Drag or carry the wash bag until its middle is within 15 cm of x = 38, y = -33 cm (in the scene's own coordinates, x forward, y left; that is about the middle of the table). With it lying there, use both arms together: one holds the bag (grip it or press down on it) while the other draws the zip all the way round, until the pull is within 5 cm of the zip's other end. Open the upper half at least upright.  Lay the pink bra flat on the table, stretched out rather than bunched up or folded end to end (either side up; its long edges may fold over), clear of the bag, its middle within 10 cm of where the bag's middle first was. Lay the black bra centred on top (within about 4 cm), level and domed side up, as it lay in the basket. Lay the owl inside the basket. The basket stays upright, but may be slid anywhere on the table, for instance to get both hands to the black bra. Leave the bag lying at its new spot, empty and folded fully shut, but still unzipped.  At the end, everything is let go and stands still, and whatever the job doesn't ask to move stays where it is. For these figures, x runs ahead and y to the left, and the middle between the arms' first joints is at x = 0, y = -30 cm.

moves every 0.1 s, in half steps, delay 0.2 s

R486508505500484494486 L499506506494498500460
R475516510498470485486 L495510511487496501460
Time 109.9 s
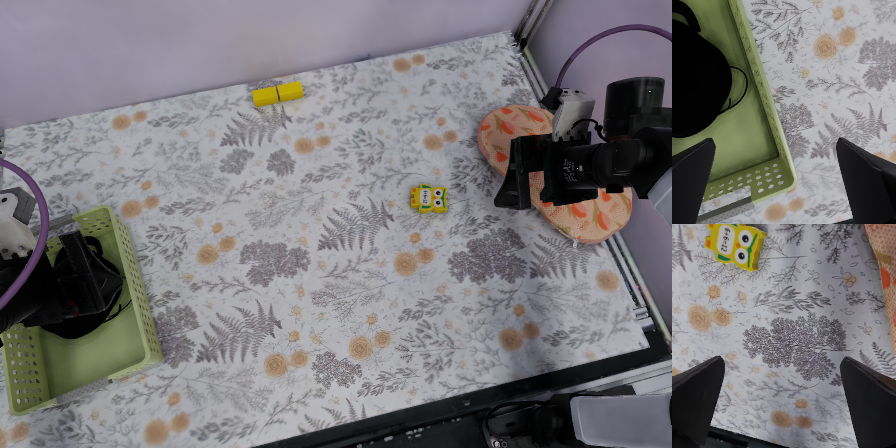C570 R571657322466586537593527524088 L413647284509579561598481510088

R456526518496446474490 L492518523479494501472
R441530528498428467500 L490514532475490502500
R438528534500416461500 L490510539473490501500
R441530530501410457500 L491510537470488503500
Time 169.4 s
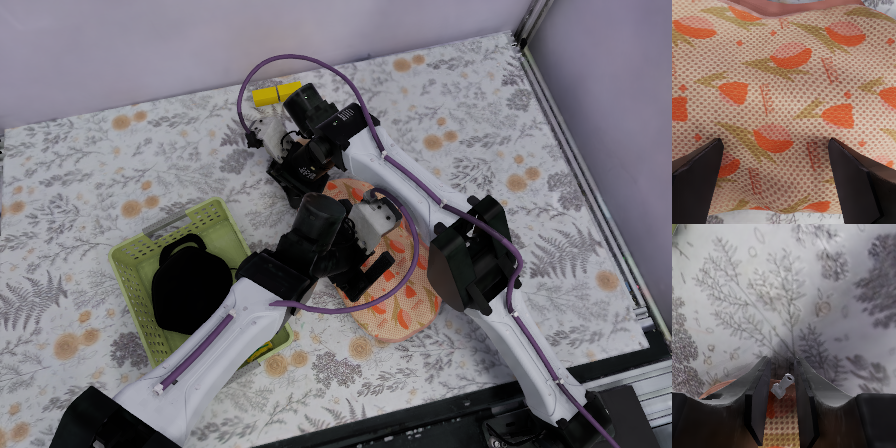C570 R477689332442581494530528591020 L510678303565567535555490417076

R502494492 L484528490492498508500
R500494494 L482528491492498508500
R499494496 L482528491491498510500
R498494500 L479528493491498510500
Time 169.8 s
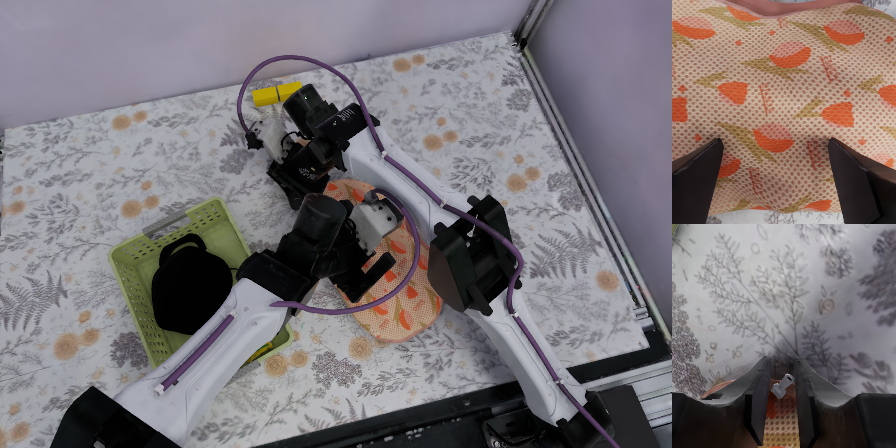C570 R477689331442582493530528591020 L511678302566567535555490417076

R498494500 L479528495492498508500
R498494501 L479528495492498508500
R500496502 L479528495492496508500
R499496504 L477528494491496510500
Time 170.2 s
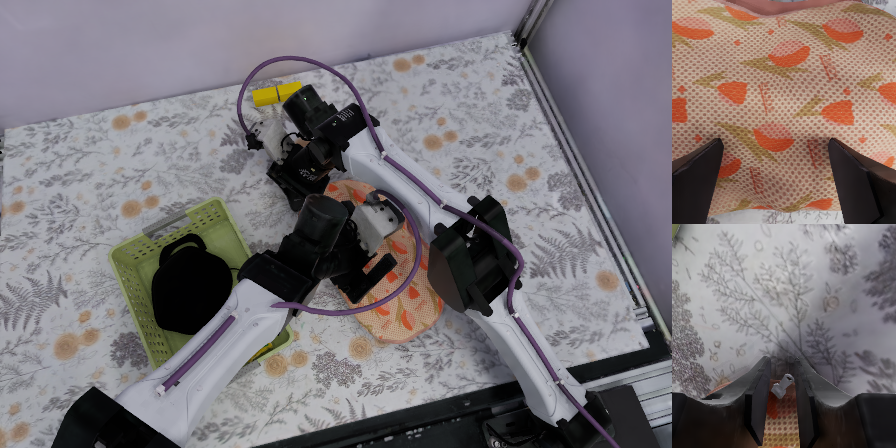C570 R477688330443582493531529591020 L511678302566567535554490417076

R500498508 L476528496491496510500
R501498513 L477528494492496508500
R502498515 L477528494492496508500
R502500515 L477528494490496508500
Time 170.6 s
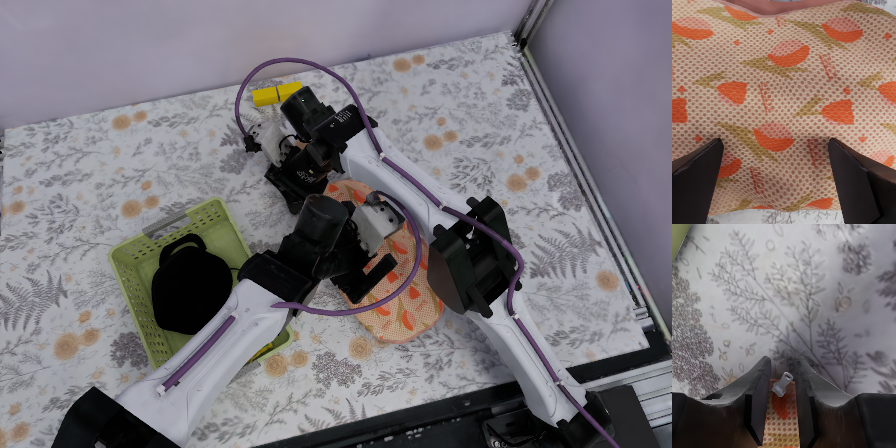C570 R477688329443582491530531590020 L511678302566567534554489417076

R502500515506500501510 L477528494490496508500
R502500515506500501510 L477528494492496508500
R502500515506500501508 L479528495491496510500
R501502519508502500500 L479528495491496510500
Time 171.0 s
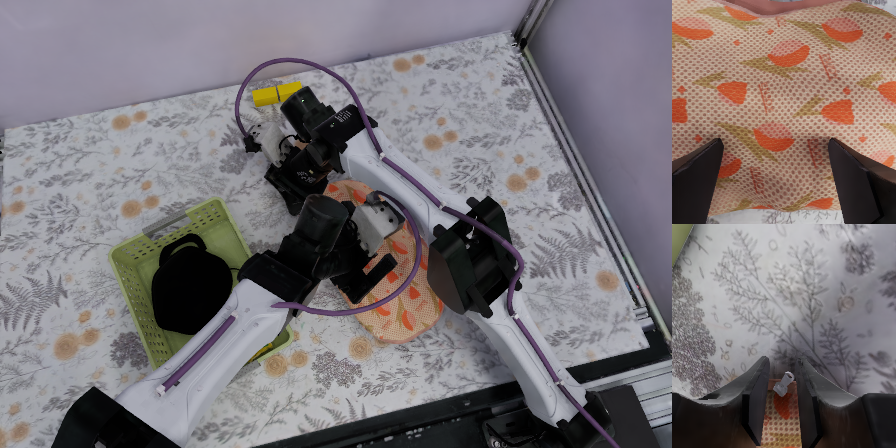C570 R477688328443581490530532590026 L511678302566567534554489417076

R500502516506500500500 L477528494492496508500
R500502515507500498500 L479528495490496508500
R496480516510500502500 L479528495490496508500
R490460516511500505500 L477528494490496508500
R489438518514500510500 L477528494491496510500
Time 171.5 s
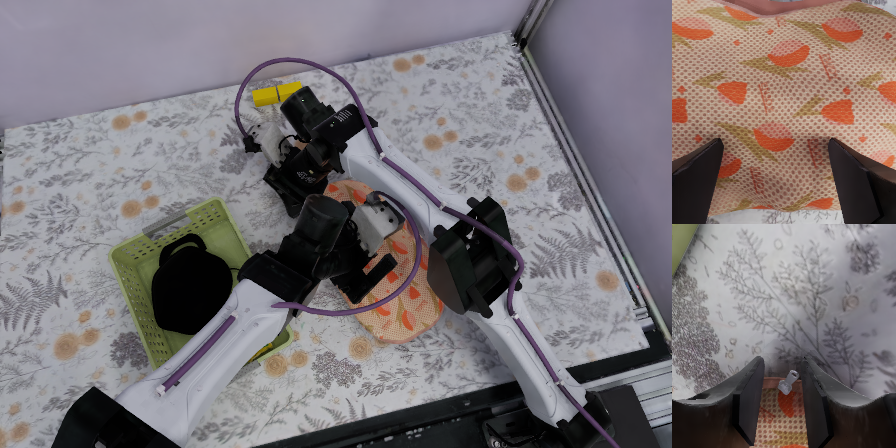C570 R477687328443581490530532590030 L511678302566567534554490417076

R489416520515500512500 L477528494491496510500
R517410531509512504500 L477528494491496510500
R545406542503524497500 L477528494490496508500
R590414558499540489500 L479528495490496508500
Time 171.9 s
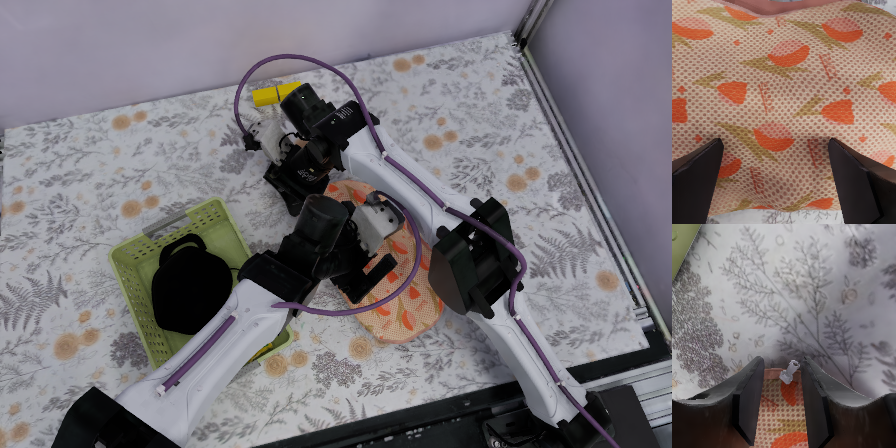C570 R478684328444582491530531590030 L511678302566567534554490417076

R630434564494552484500 L479528495490496508500
R660462561488560476500 L479528495491496510500
R664462562489562477500 L477528494491496510500
R651460549488564474500 L486516497495498505500
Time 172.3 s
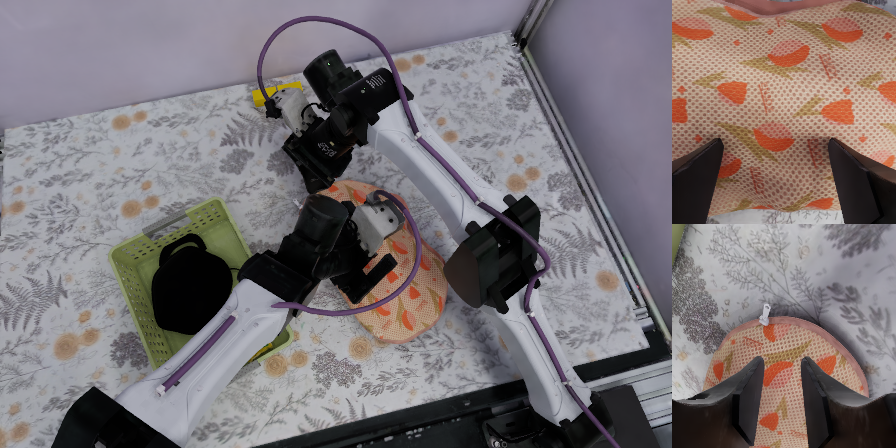C570 R490673334448585499547530583030 L511678302566567534554490417076

R644464526481564470500 L499504498498500501500
R623472494472554479500 L483486487
R603474475468542490500 L468466479
R586482454465532510500 L450448471
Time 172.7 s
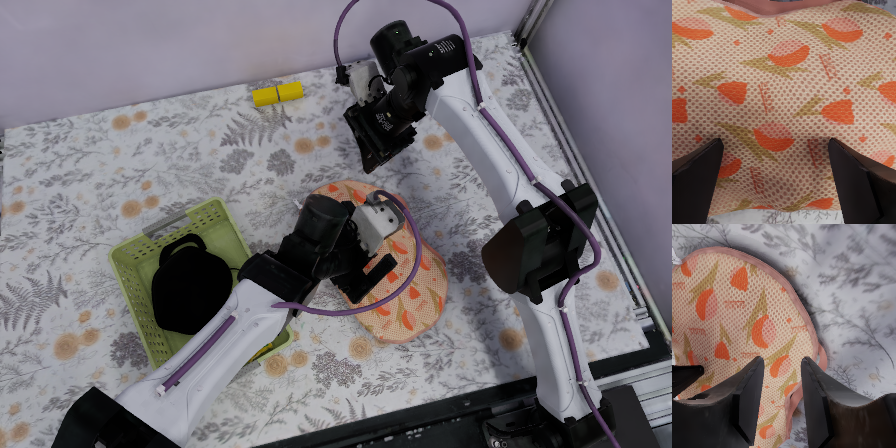C570 R515668341461592505574528562030 L511678302566567535554490417076

R574482438464526526500 L434430467
R557482422467522541500 L435420481505490497500
R540476425475522551500 L441406504517484492500
R525480426483522558500 L446402517526476486500
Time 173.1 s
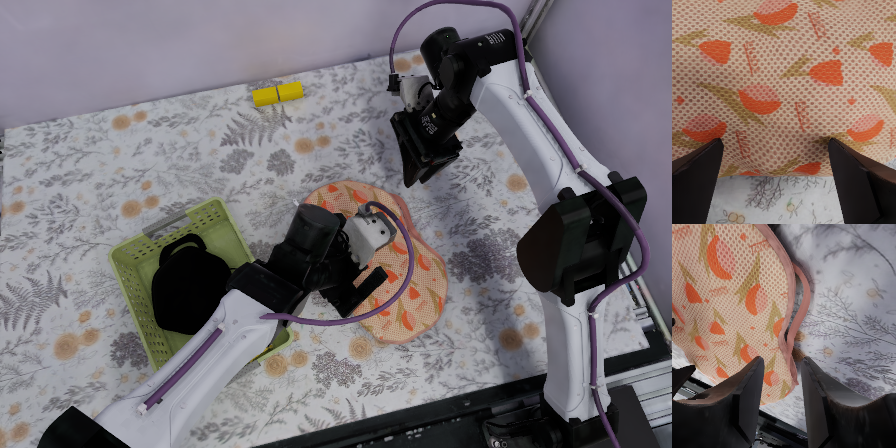C570 R532668331463593490584537540030 L505678295563572530555487417076

R519484424489520561500 L447406528533468486500
R517488424494520563500 L443410539535462484500
R518488430498520564500 L442406551539458483500
R518488438503518561500 L444402558542458482500
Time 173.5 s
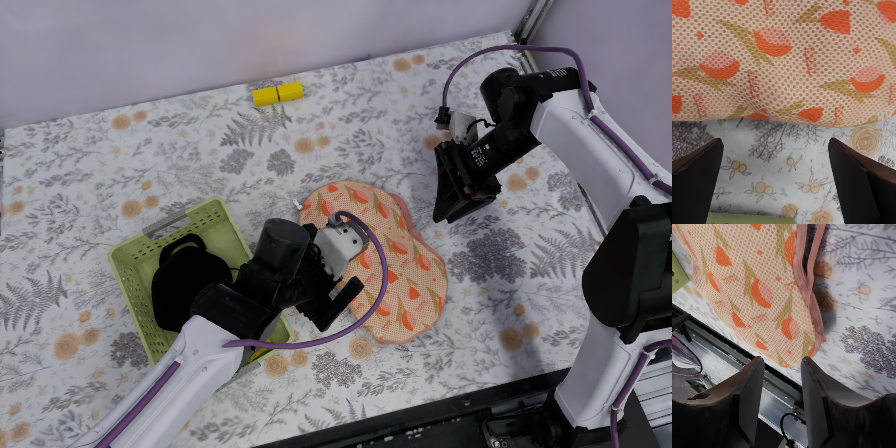C570 R542666314444581481579559519030 L496675290559572537562489423076

R518488445504518559500 L446402558542458480500
R513492456505514553500 L453402556540462481500
R512496462506514549500 L457404555540466481500
R504510474509510539500 L466408553537470483500
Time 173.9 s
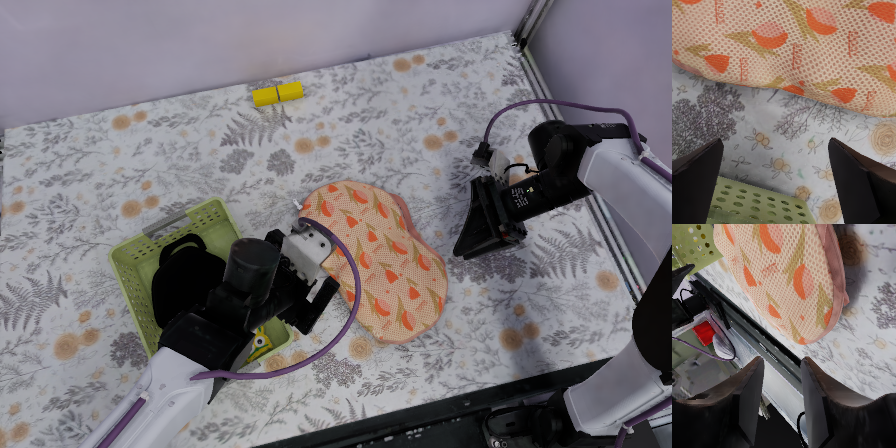C570 R548666300425565484565576505030 L486672291552567553575494434076

R503522480508508533500 L471412548535474484500
R497534497512504524500 L482418547531482485500
R494544509514502518500 L489420545528488487500
R494536517513502514500 L493422542526490486500
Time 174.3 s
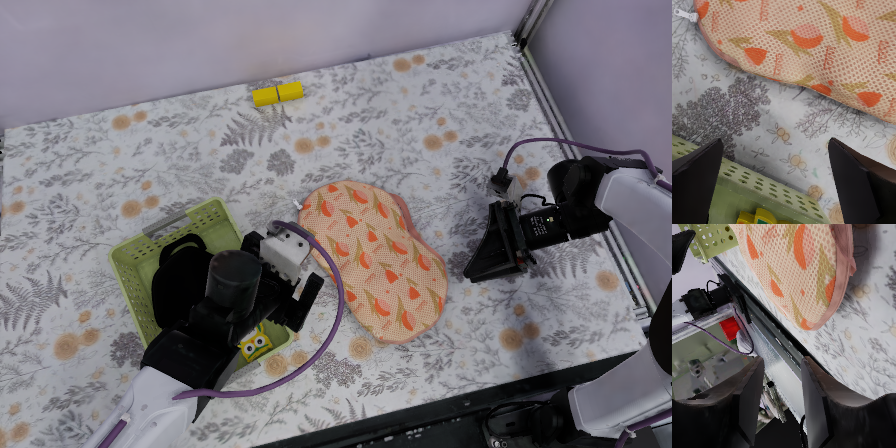C570 R551668292416553486554584499030 L481670292546563563582497443076

R493528519507502512500 L496426538524492488500
R494518517505504512500 L497426534524494488500
R492512515503504511500 L499426535524494488500
R493510513503504511500 L500432533521496489500
